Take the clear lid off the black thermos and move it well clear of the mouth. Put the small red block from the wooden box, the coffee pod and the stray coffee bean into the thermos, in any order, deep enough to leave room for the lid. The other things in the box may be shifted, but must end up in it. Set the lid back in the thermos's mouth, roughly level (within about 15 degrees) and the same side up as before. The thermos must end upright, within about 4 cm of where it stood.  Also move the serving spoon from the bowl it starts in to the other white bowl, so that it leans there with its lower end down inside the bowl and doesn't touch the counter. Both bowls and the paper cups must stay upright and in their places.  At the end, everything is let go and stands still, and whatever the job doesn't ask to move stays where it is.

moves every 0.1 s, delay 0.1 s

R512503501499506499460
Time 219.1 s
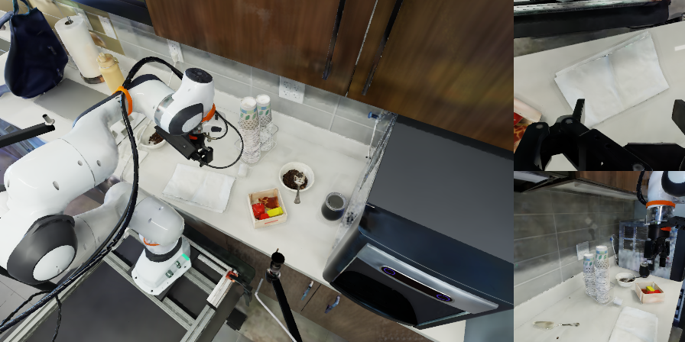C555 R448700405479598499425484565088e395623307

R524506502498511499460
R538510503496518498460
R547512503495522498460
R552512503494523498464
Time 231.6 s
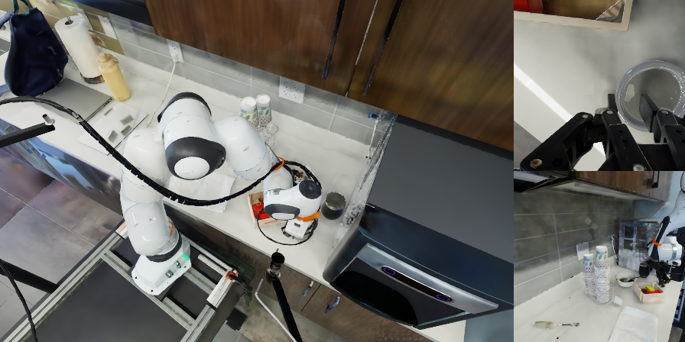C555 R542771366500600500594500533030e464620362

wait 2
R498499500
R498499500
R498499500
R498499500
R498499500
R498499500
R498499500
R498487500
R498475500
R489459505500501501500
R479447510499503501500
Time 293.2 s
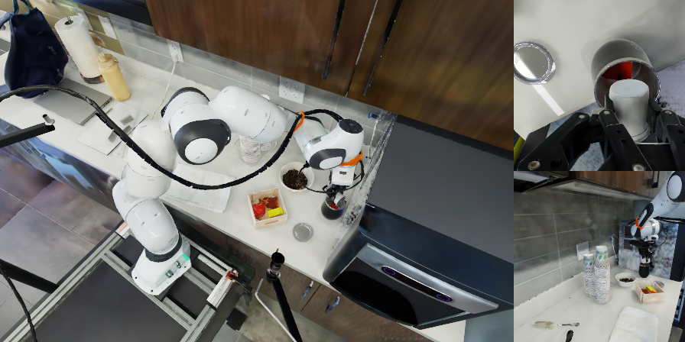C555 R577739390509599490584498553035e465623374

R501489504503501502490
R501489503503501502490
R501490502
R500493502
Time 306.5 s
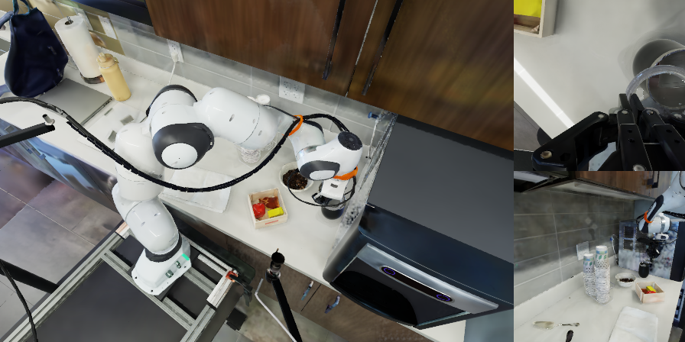C555 R564735381500600499590501543007e458617367

R515507513
R514507512
R514508513
R515508513
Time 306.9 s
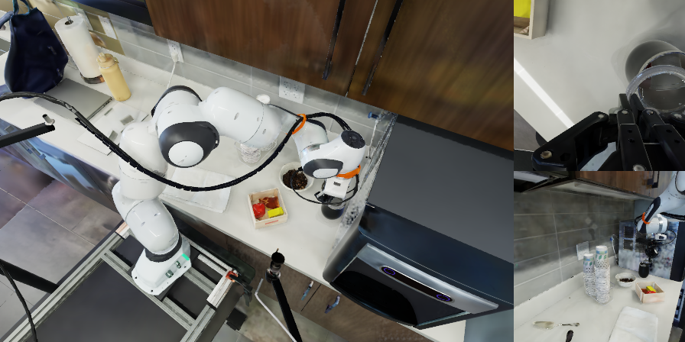C555 R567736383500600499590501543007e461619369

R513508512
R511507510
R509506508
R508505507502503500493
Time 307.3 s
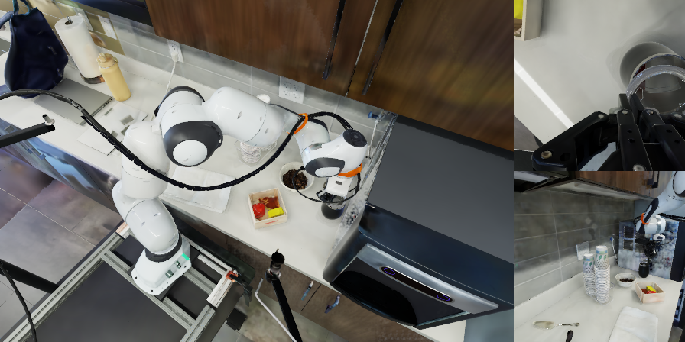C555 R569737384500600498590501543007e462620370

R506504506
R505503503
R502502501
hold
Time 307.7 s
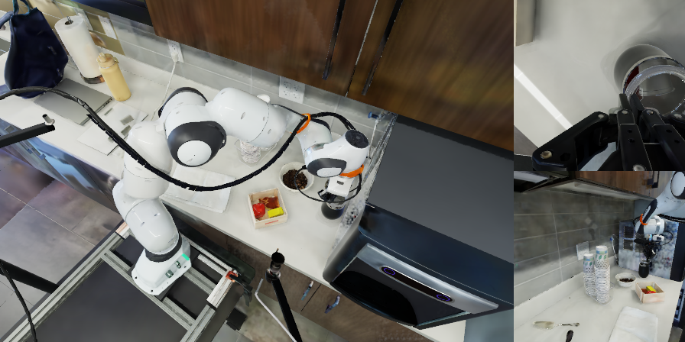C555 R570739386500600500591501541007e464621371

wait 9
R499504501
R500509501
R500512501
R500515501
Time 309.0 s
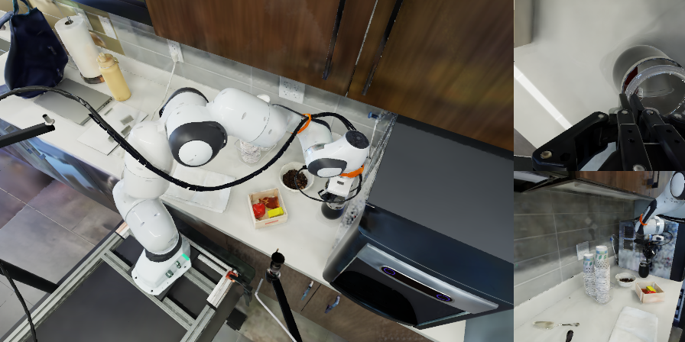C555 R570739386499600500591501541007e464622371

R501516500
R503516500
R504515500
R505513500
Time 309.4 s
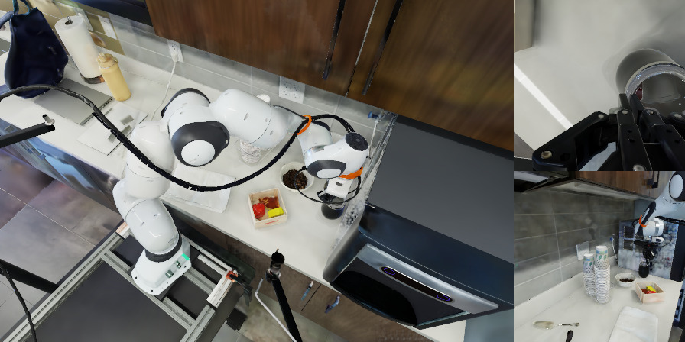C555 R569742387498600500591502540007e465623372

R505512499
R505509499
R505509499
R505509499
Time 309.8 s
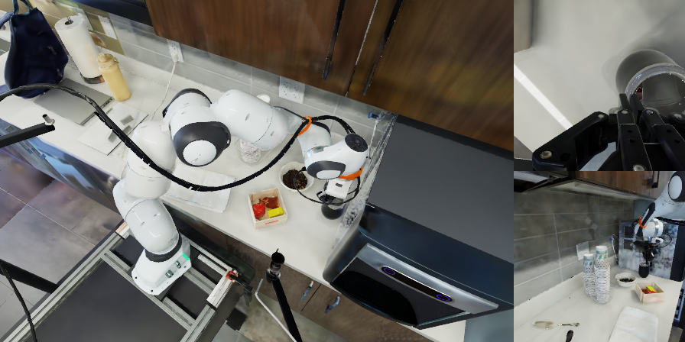C555 R570743387498600500592502540007e466623372

R505509499
R504509499
R504509499
R503508499
R502506499
R501502499
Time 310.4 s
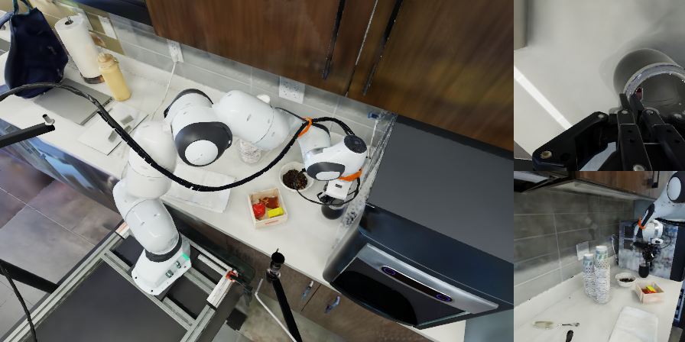C555 R571745387499600500592501540007e466624373

R500502499
R500502499
R499502499
R499502499
